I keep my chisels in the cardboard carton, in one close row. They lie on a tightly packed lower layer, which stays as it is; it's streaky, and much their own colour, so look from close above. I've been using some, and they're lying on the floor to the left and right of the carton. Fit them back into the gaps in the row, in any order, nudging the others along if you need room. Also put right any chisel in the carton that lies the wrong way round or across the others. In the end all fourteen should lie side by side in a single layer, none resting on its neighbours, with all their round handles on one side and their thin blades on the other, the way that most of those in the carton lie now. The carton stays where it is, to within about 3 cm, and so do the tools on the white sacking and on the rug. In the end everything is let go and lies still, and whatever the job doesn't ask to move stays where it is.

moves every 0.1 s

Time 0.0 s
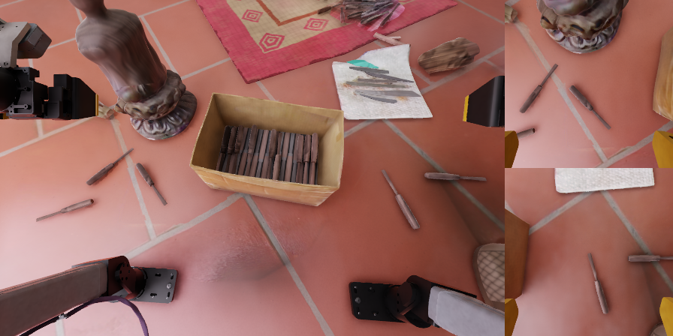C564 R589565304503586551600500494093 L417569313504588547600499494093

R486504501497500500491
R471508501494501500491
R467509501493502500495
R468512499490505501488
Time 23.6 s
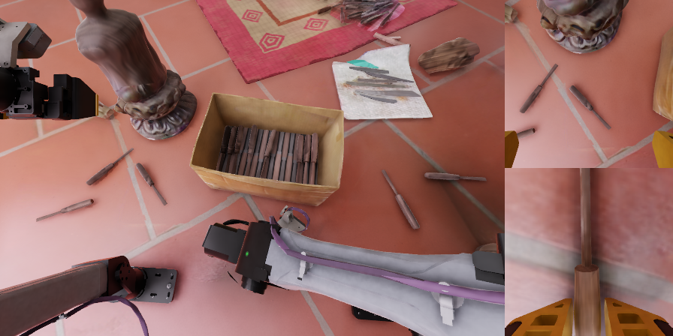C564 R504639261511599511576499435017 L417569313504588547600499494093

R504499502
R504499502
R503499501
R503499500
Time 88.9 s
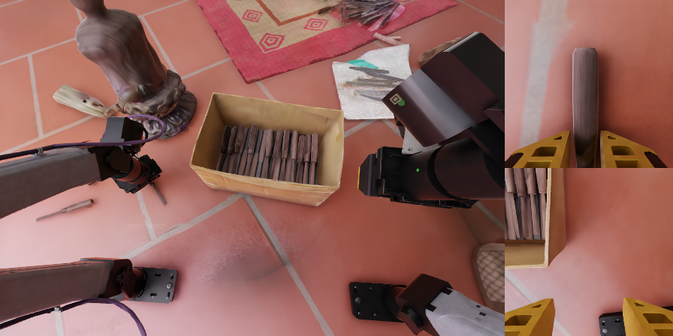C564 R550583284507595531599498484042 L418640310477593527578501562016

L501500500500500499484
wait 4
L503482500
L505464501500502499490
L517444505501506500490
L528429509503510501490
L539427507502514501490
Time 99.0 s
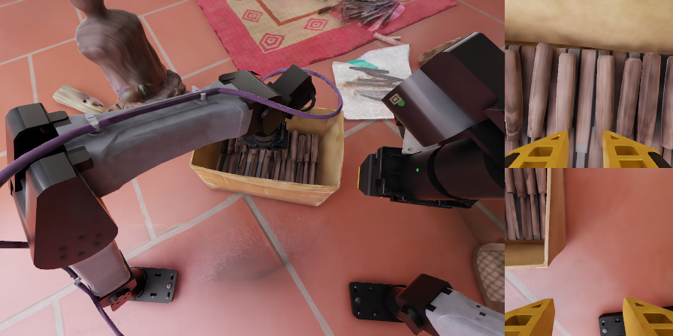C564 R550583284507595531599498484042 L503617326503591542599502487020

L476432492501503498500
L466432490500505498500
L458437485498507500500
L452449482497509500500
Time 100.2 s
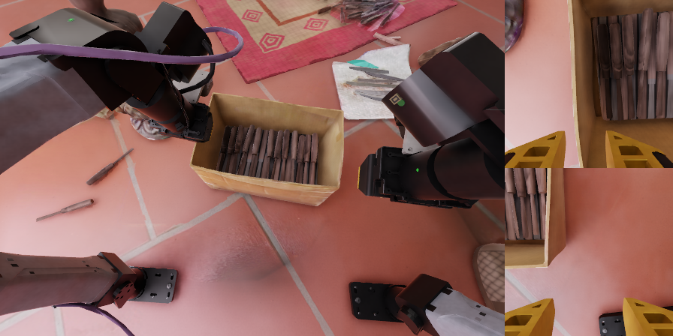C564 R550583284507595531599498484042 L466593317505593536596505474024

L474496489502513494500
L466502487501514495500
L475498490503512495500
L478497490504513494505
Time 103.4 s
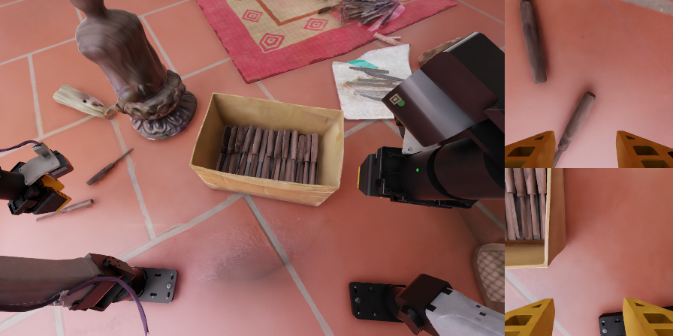C564 R550583284507595531599498484042 L376621292521596516568498427039

L485498497504510499500
L485498497504509498500
L487498496503508498500
L490498496503507498500
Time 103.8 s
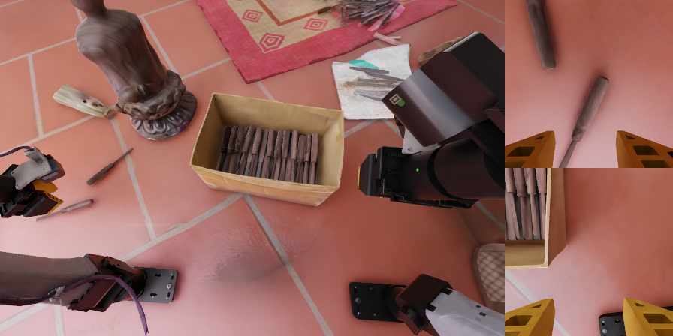C564 R550583284507595531599498484042 L370623292522596516563499423039

L494497496502506498500
L495496496502505498500
L495496497502504498500
L495496496502503498500
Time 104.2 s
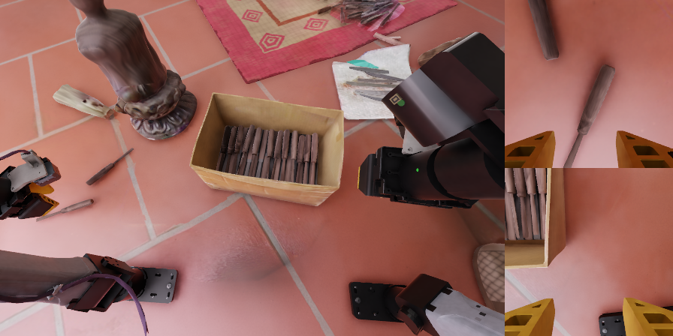C564 R550583284507595531599498484042 L367624291522596516561499420039

L496496496502503498500
L498496497502503498500
L500495498502503498500
L502494499502502497500
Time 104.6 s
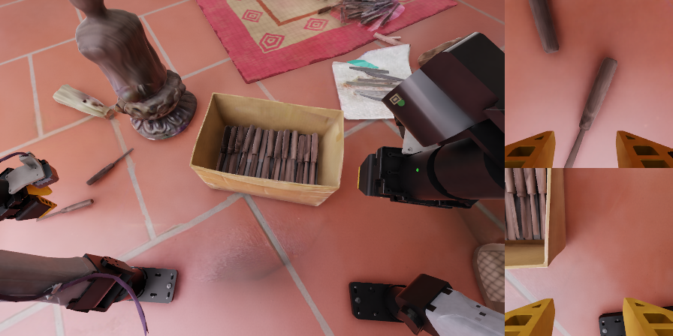C564 R550583284507595531599498484042 L366625290522596515559499420039

L502494499502502497500
L503493499502501497500
L504494498502501497500
L505494498502501497500
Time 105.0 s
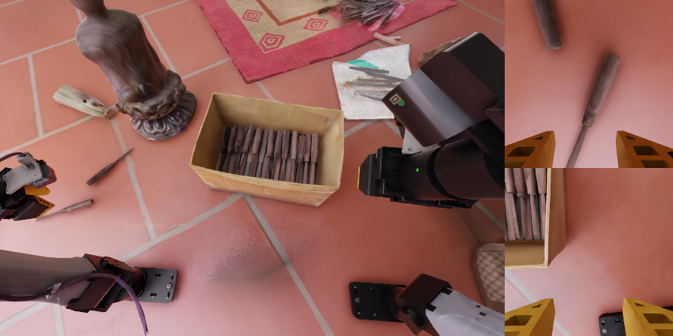C564 R550583284507595531599498484042 L365624290522596515559500419039

L506495499501501497500
L506495501501500497500
L505496502
L503498502
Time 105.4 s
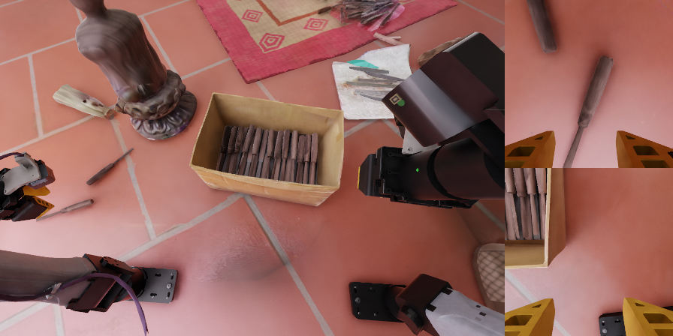C564 R550583284507595531599498484042 L366624290524596515558499419039

L502499501
hold
hold
hold
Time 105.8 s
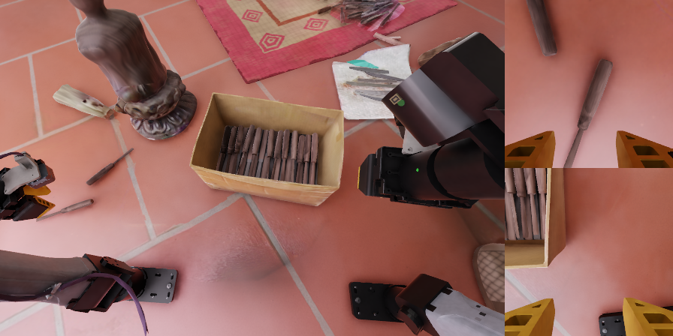C564 R550583284507595531599498484042 L366623290525596516558499419039

R492501508500492500500
R484503515499484500500
R476504521499477501493
R470501526500473503493
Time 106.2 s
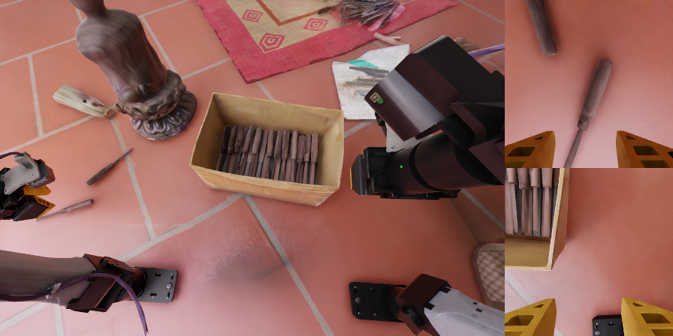C564 R547586287506596528600494497038 L366623290525596516558499419039

R467497529501471504491
R466495530502470505495
R465496530502469505493
R466497529501469505495
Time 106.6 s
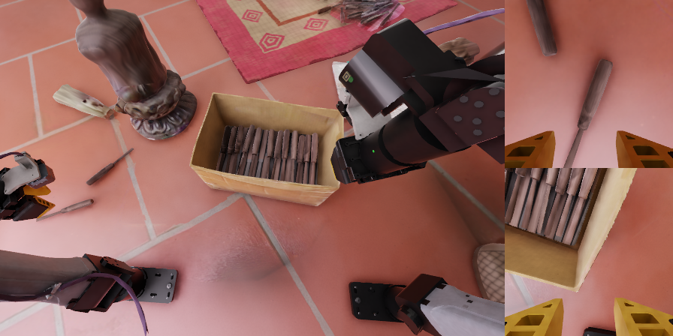C564 R540587293500596526598495520030 L366623290525596516558499419039

R465496529501469505493
R465496529501469505495
R466497528501469505494
R466497528501469505500
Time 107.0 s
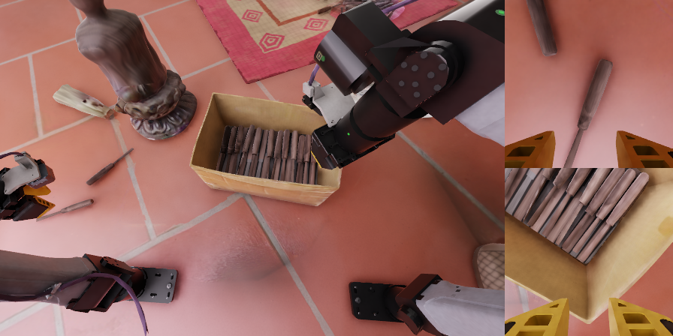C564 R531588302492597522587496549022 L366623290525596516558499419039

R466498527501469505493
R466498527501468505495
R467498526501468505493
R467499526500468505495
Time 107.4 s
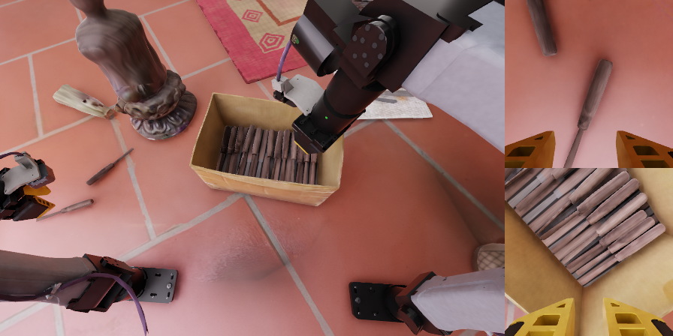C564 R522590310485597519570497572014 L366623290525596516558499419039

R468501524499469504494
R469504522498469503500
R471513520497469502500
R471520518497470502500
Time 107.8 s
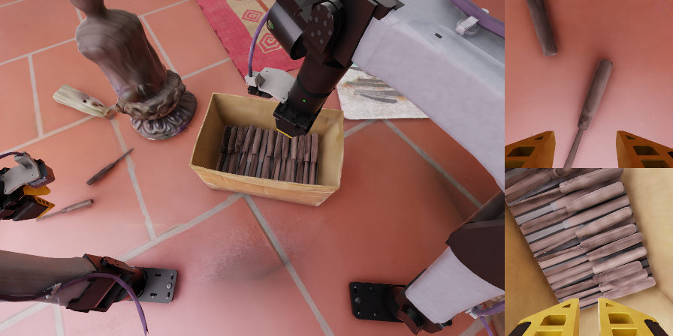C564 R514591319480597515551497586008 L366623290525596516558499419039

R477518511497476502500
R479522509497480503500
R478525509498482504500
R475529512498483505500
